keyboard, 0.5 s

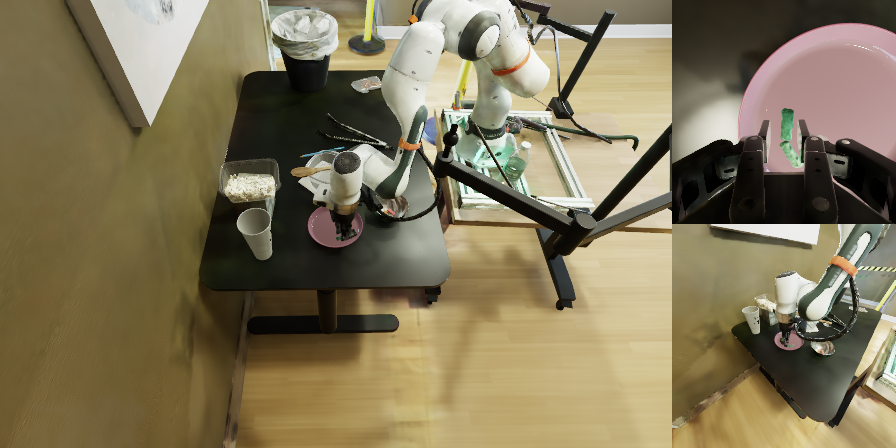R 21 1006 711, -2 100 5, -48 -6 88, 28. Camera 1037, 0 80 60, 100 0 0

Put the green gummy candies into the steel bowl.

> f14 s1
